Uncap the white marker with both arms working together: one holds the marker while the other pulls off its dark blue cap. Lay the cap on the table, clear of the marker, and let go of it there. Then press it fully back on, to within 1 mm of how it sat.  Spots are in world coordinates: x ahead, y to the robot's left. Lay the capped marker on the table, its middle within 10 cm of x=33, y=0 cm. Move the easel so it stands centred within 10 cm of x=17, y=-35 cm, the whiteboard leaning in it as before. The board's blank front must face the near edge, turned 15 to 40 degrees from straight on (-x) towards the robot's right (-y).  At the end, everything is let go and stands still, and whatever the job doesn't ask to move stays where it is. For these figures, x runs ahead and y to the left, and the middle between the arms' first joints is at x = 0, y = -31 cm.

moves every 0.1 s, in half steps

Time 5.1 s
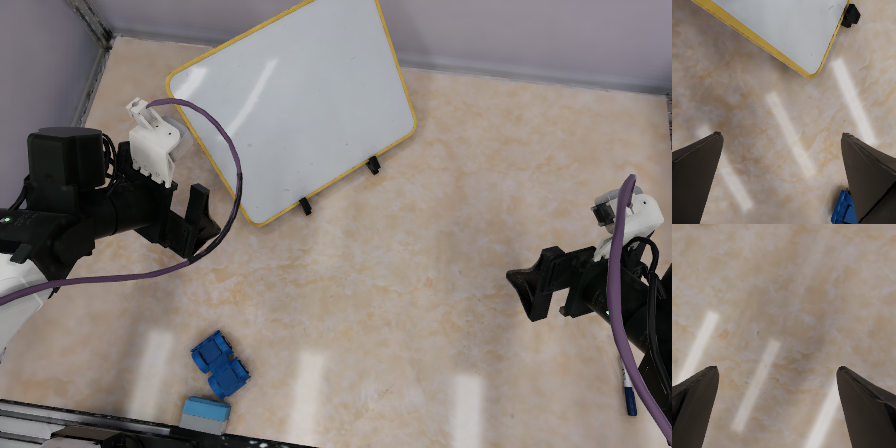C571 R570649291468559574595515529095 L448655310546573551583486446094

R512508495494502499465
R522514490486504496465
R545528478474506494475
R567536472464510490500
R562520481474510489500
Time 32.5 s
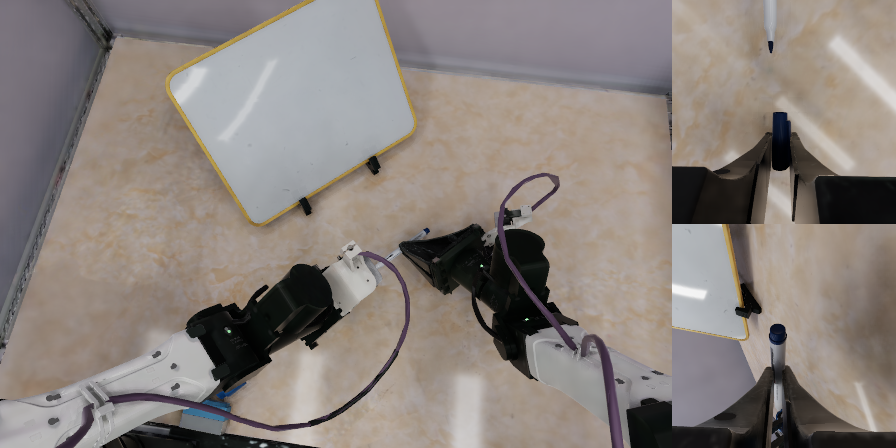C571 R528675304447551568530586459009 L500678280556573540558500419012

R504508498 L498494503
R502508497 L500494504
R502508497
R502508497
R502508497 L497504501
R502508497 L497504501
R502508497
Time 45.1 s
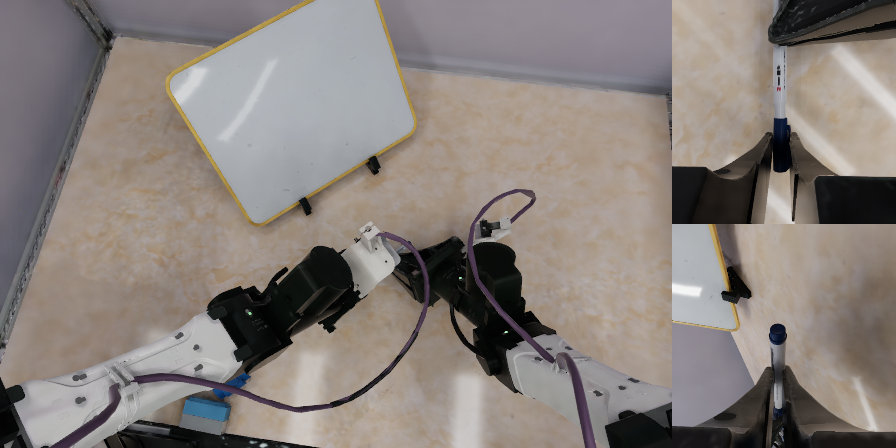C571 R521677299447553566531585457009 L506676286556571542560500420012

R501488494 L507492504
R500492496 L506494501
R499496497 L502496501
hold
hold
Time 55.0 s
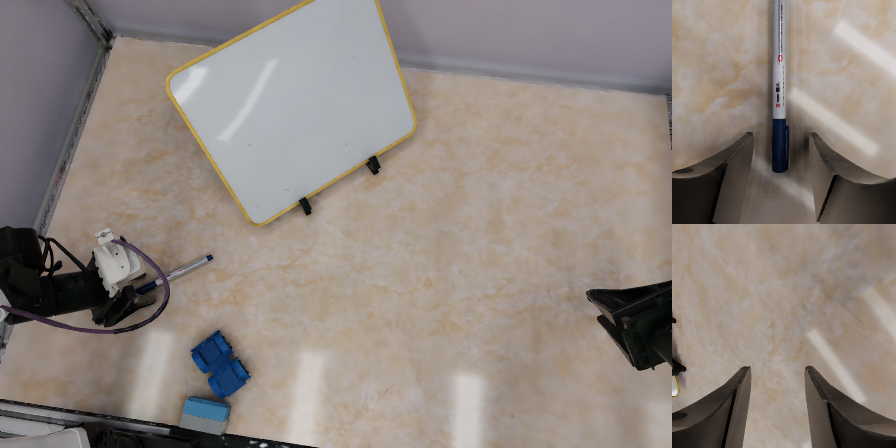C571 R594660279499576565550556435045 L422686287565568533547498412044

hold
hold
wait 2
L499464502
L503428502500502504500
L525418508505512512500
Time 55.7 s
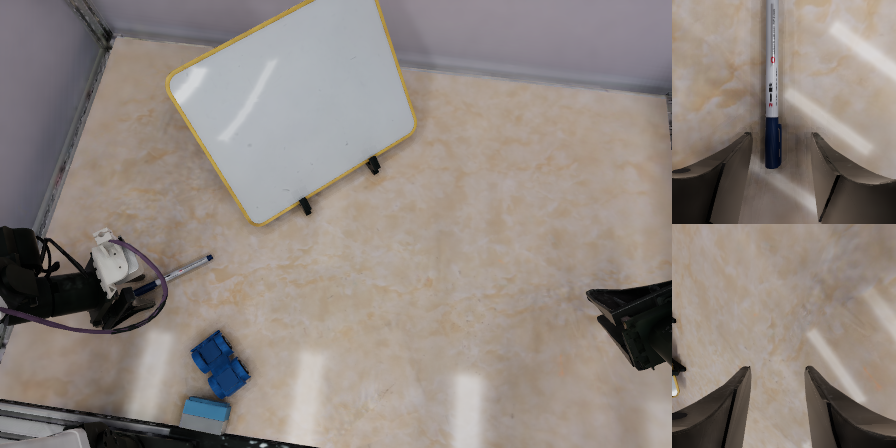C571 R594660279499576565550556435045 L423682287565569533547498412046

L543422518508522521500
L571452514505532526500
L580476510501534531500
L550488513501520526500
L545486522506518529500
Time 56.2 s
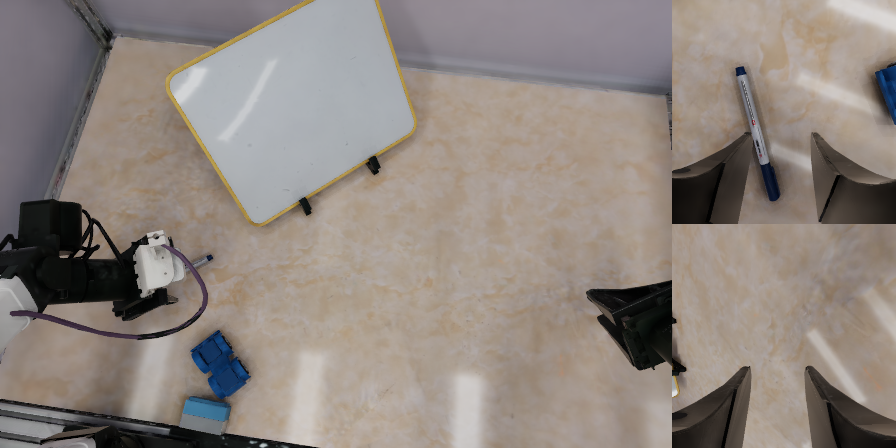C571 R594660279499576565550557435045 L437676286562576519524504403046

L549482531511520532500
L540478535513516529500
L551476539518522529500
L552478542517520531500
L540478542517516526500
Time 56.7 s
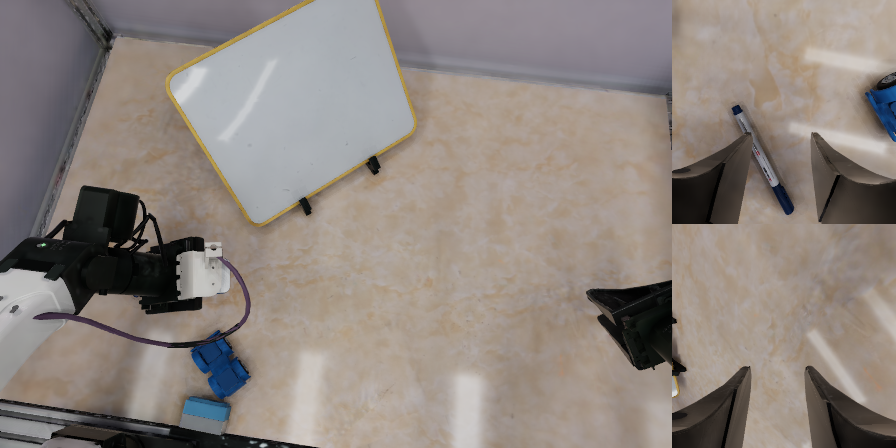C571 R594660279500576565550557435045 L448674287553584510504510401046

L556480542517522526500
L554484541515522530500
L569482545516528535500
L580482545518534536500
L571482544517534538500
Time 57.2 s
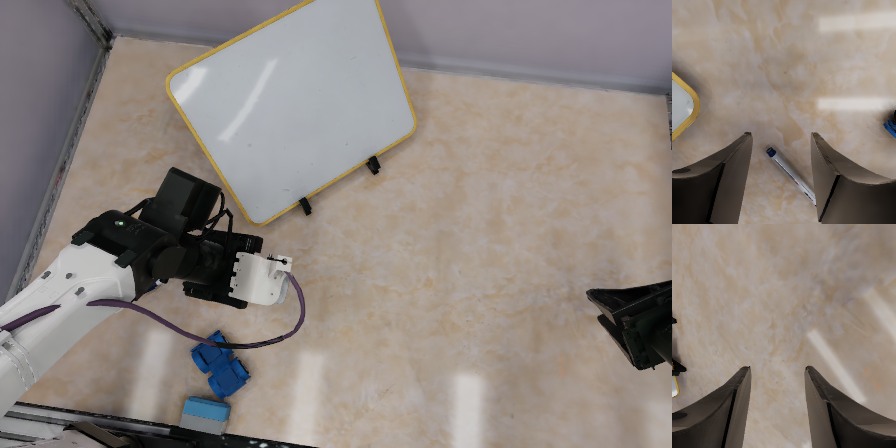C571 R594660279500576565550557435045 L463673292540592505479514403046

L563484547517534538500
L561484550517536538500
L558486551519540539500
L553486552519542539500
L550486553518544541500
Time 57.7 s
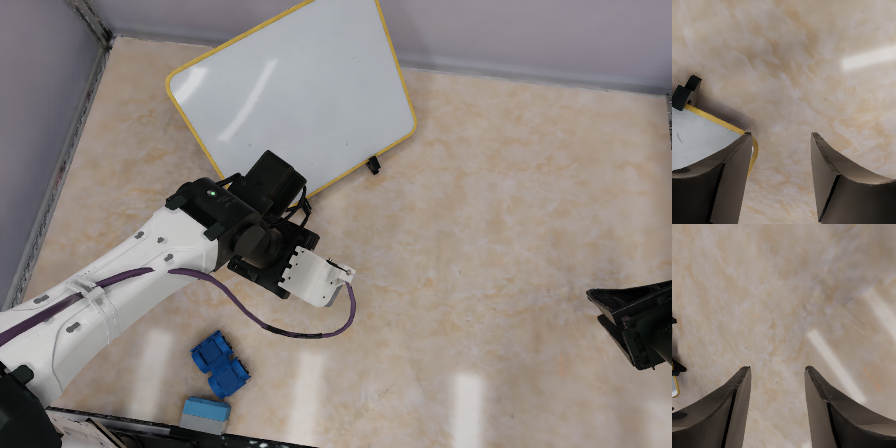C571 R594660279500576565550557435045 L476672299521598503453513413046

L546486555518544541500
L545484554518546541500
L539486551516544540500
L532486544515540537500
L524486538514536531500
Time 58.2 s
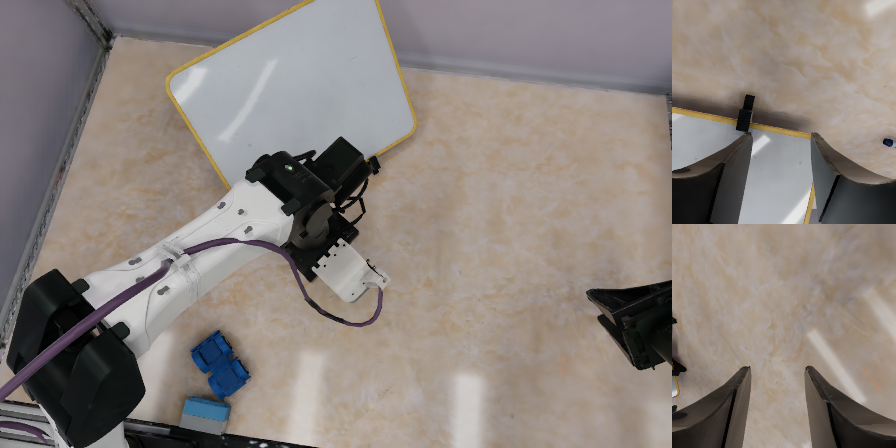C571 R594660279500576565550557435045 L486672308504600506431507428046

L511486525512526523500
L510484522509522519500
L512484523510518518500
L520486526511518516500
L520490521510518515500
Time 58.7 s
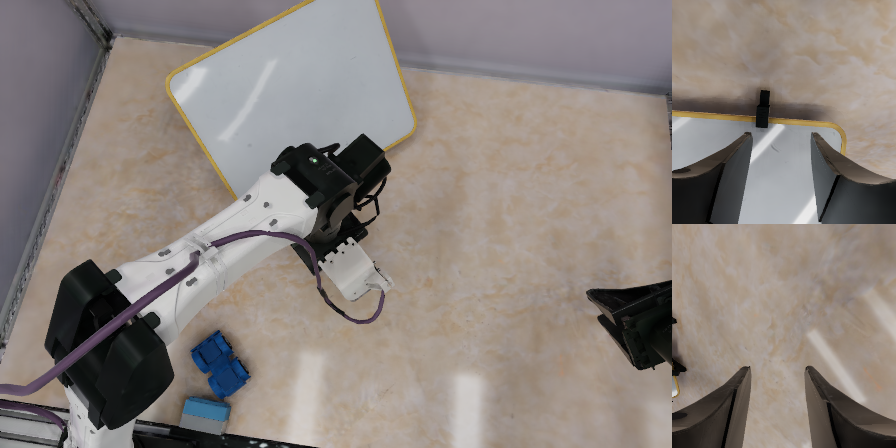C571 R594660279500576565550557435045 L488671311495600508423502437046

L519490518510518515500
L517486522510516515500
L517486522510516515500
L511486516509512512500
L507488511508510510500
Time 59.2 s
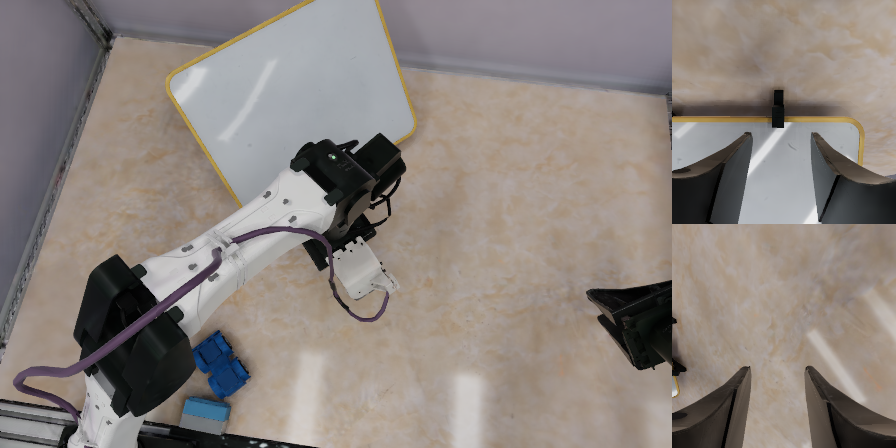C571 R594660279500576565550557435045 L491672313491599509418498442046

L503488506508506507500
L505488508509506505500
L507488509509504505500
L507488509509504505500
L507490509507504504500
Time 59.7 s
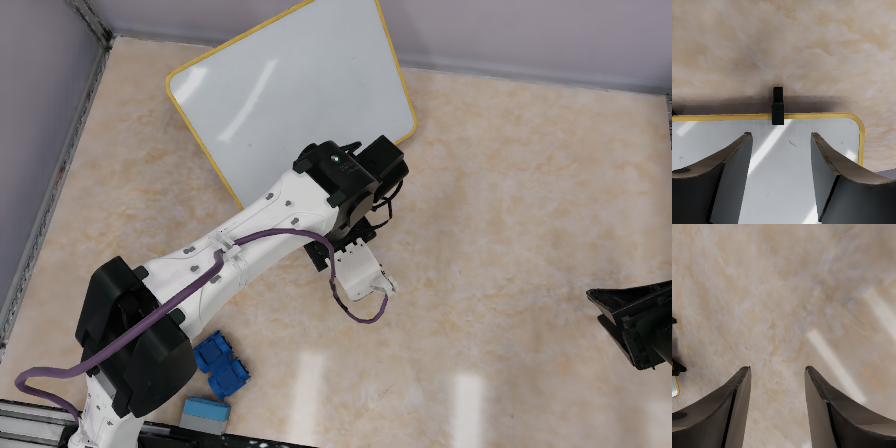C571 R594660279500576565550557435045 L491671314489599511417498444046

L505492508
L500498504
hold
hold
hold
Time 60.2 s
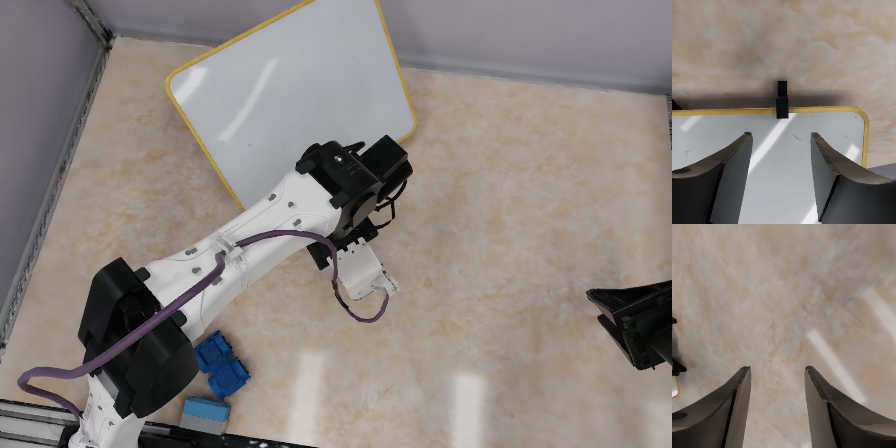C571 R594660279500576565550557435045 L492670314488598513417497445046

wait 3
L498512503
L495522509
L488546516
L482564522498502499500
L481568521
L480562526
L485550526
